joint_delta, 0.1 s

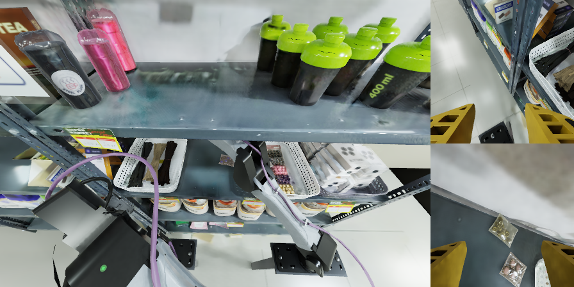R joints 48 154 153 -61 47 10, 484 129 130, 75 -25 -61, 18 -82 55, 76. L joints 58 17 46 -69 -5 0, 57 351 217, 32 69 -64, 88 -47 -6, 48. Camera -40 55 603, 66 3 -75, 3 -100 -1

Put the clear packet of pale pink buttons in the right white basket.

R451505493419352379499 L500500500500500500501
